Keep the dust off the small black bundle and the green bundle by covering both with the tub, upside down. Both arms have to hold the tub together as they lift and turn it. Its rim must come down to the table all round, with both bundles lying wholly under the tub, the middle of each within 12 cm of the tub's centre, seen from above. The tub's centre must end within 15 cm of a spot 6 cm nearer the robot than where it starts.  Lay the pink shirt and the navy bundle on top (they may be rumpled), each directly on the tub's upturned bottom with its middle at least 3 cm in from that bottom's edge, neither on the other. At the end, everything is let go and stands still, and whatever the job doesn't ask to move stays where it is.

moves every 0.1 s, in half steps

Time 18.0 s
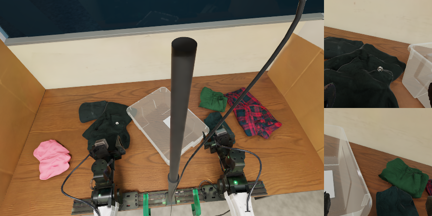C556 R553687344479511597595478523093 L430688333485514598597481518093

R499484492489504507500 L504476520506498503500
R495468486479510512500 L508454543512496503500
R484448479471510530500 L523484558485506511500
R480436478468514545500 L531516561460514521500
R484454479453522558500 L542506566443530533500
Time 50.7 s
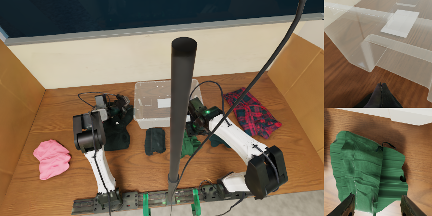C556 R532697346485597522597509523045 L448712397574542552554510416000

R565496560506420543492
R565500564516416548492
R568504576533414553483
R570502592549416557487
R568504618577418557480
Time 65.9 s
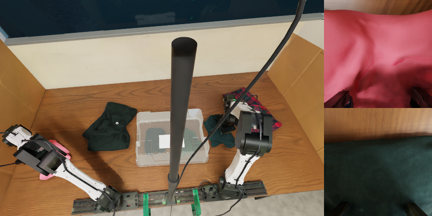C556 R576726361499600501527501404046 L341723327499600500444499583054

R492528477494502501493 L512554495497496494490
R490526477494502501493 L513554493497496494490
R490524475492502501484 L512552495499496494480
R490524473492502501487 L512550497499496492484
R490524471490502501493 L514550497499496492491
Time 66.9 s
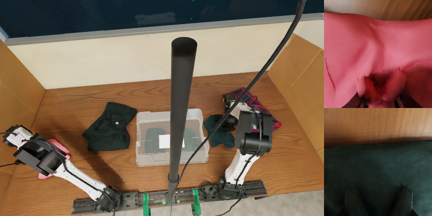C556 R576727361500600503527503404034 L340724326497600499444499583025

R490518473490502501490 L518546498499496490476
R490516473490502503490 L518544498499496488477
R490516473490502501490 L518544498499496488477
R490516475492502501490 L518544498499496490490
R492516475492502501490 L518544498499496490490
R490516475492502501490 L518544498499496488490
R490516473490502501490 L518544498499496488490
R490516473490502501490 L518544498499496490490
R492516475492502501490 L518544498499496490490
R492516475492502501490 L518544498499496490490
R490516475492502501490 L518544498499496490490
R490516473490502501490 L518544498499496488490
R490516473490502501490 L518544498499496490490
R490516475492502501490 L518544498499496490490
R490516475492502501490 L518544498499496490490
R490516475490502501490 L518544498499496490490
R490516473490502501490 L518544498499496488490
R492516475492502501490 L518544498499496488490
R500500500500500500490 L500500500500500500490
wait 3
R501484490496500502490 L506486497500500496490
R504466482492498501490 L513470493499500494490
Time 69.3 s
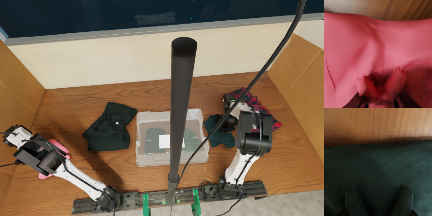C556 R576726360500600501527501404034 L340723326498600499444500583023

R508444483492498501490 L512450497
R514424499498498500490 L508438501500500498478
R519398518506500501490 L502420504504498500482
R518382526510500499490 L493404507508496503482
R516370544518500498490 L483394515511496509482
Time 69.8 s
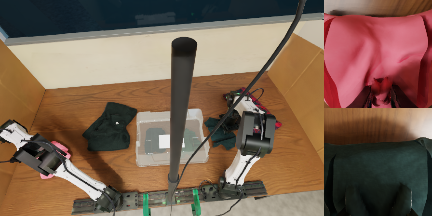C556 R577715355497599487526488404034 L343712324503600496444505583019

R515368562526500496490 L470392521517496516490
R513400553526500496490 L474424518515496513490
R509434535520500498490 L487460511509496507490
R507458515512500499490 L498484502506496501490
R505462512512500499490 L498488500504496500490
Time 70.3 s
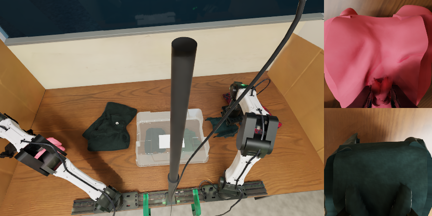C556 R578705360498600492526493404034 L340701327497600500444498583019

R507462517514500499490 L498488502504496500490
R505464516514500499490 L498488502504496500490
R503466512512500499490 L496490502
R501474508508498499490 L498496498
R500486504
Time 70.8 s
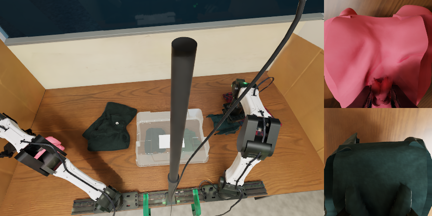C556 R579701362499600498525498403034 L339700327497600502443497582019

hold
hold
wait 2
R505484494502500500490 L518472500500500502490
R509468491504498500490 L536444499
R521444490510500499490 L562416505505504508490
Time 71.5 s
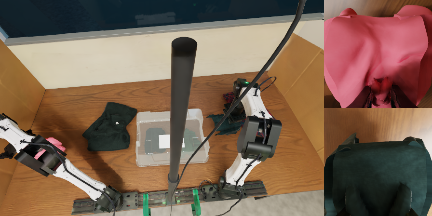C556 R580698360499600498526498403034 L342699325500600500442500581019

R527428494516500497490 L579388513510510519490
R527418494518502496490 L603378519512518523490
R521416494521504494490 L614386524514522523490
R511418493523506494490 L623410519512526519490
R503418492522508496490 L625428515511526517490
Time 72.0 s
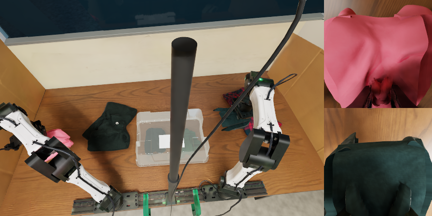C556 R584680358503599511524510403034 L363679328490599508452488587019

R489420489522510498490 L627434515511528515490
R479422490522512500490 L627436517513528515490
R461430489522512502490 L627438517515526513490
R445436491522512504490 L629442515517524510490
R426450492517512508469 L629448515517522508490
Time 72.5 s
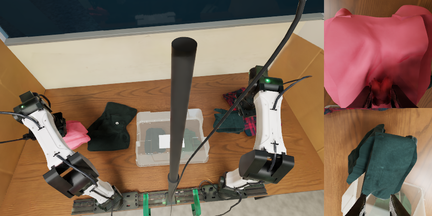C556 R578663354505596526520525405015 L388667332484597520471476593019

R422464491513512511477 L631454512516520503490
R418478491509514513495 L631460514514518501490
R416486491507514515500 L631464514514518499490
R413494488505514514500 L631470514514518497490
R415504485503516514500 L630476511512518495490
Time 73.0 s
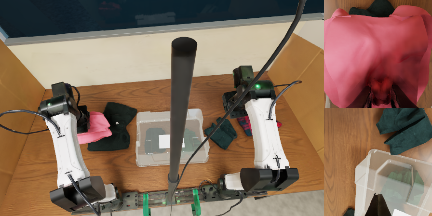C556 R561656351498594535516535408000 L416658337489594532488466593019

R415516483499516514500 L630480511511518493490
R419530481493516511500 L628484509511518493490
R421546483489514509500 L628490509509516493490
R423556483486514505500 L626492509509514493490
R429562482482512500500 L624498509507512495490
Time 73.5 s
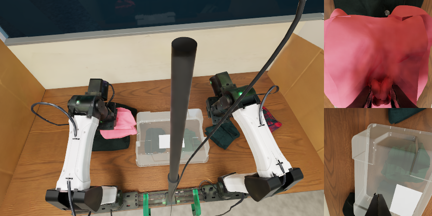C556 R543659346492594534513535407000 L445657340502593537503463593019

R435566482480510496500 L621504513503510494490
R451570490479508492500 L619518514498506498490
R460576495477506490500 L619526520496504500490
R476570502483504488500 L601530519496502504490
R486562503487504491500 L583534517497500506490
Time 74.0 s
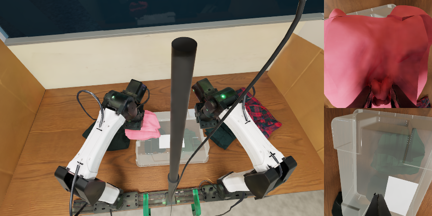C556 R534667343492596526512527404000 L470664341506595530511469595019

R494556503491504491500 L549532516502498504490
R496556502491502491500 L525530512504500502490
R498556496491502491500 L504534500501500506490
R501556492491502491500 L495542490497502508490
R501546492491502491500 L497528490499502506490
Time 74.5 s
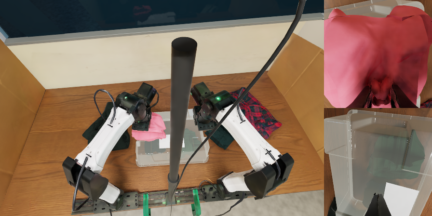C556 R534673344494597524512524404000 L475670344505595530511470595019

R501534494495502493500 L497516490
R498528496495502493540 L497516490499502506514
R498526496495500493540 L499516490499502506511
R498526496495500493526 L499516492499502506509
R498526496495500493505 L501510494499502506500
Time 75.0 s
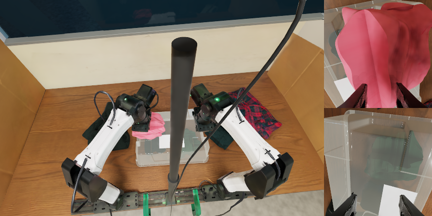C556 R534674343495597523513523404043 L474671343505595529511470595030

R500522498496502496500 L500508496501504506500
R500516500 L500506496
R500510500 L498504498
R500506502
R500504502 L498496500
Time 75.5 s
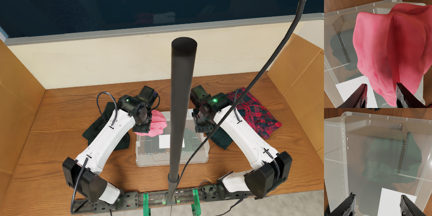C556 R534676343497597522512522403044 L474672343503596529512471595030

L500496498
L500496498
hold
hold
hold
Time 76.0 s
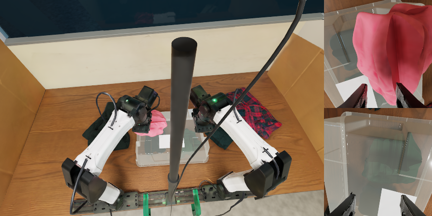C556 R534677343497598522512522403044 L474672342503595530512470595030

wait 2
R531510509498490496500 L493476485
R563518518495482493500 L486452473502500500500
R598524525487476487505 L475430468510502497505
R614526528479470484505 L468414475521504492505
R618532530473468488513 L446422469525506494524
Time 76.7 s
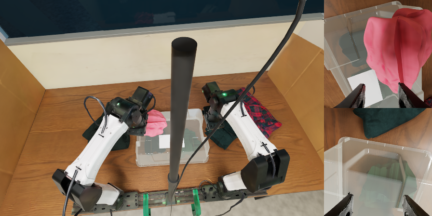C556 R551682348504599514517513402051 L470664336505594534514466593039

R617528534470468493511 L429434464524508496522
R611516542480470502511 L408450456522510498531
R606510549487474507506 L396470445518512500522
R593506542493484507500 L396480447514504501528
R581504535499494506500 L400484451512496501518
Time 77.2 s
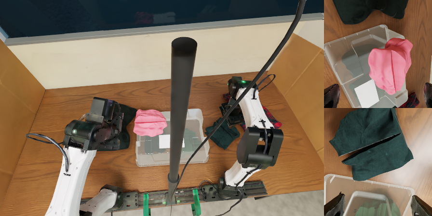C556 R575690355505600497524496403065 L448652326504586552511448585088

R546494522503494506500 L442494471504500498509
R521486516506494505500 L481504486498508498500
R503482514506494505500 L506510499494510497500
R501482514506496505500 L506512503492506497500
R501484514506498505500 L504508502494502495500
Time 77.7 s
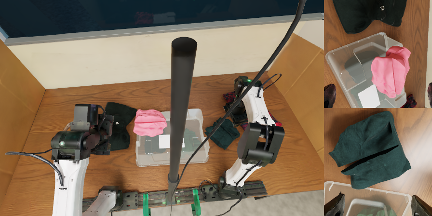C556 R579690356504600497526496403065 L443651323504584554512446583092

R501486512506498505500 L504508502494502495500
R501488508 L502506502494500497500
R500494502 L502504502
hold
hold
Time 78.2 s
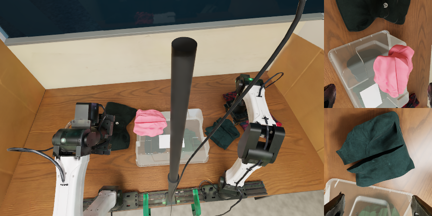C556 R579689357502600499526498404065 L443653324506586551512448585092

hold
L500496498
L500496498
L500496498
L500496498
L500496498
L500496500
R496510504506454501500 L500496500
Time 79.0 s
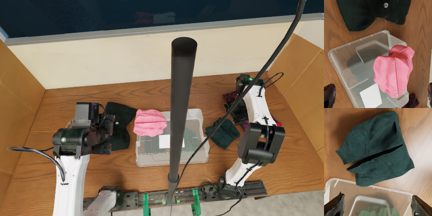C556 R579689358502600499528499404065 L443653324506586551511448585092

R493520505512408501500
R489530493510384501500
R484532477508378499500
R482528474508378499500
R480530474508380497500
